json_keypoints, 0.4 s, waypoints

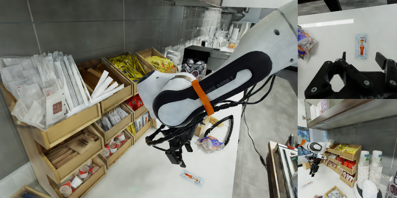R 442 192 84, -48 -16 -86, 2 98 -19, 70. Camera 371 656 557, 41 -78 -47, -87 -49 5
{"arm": {"points": [499.5, 210.8, 187.7, 441.5, 147.7, 92.4, 443.2, 236.2, 75.4]}}

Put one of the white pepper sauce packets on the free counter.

{"arm": {"points": [482.8, 212.5, 222.2, 430.0, 151.9, 122.4, 433.3, 240.3, 107.3]}}
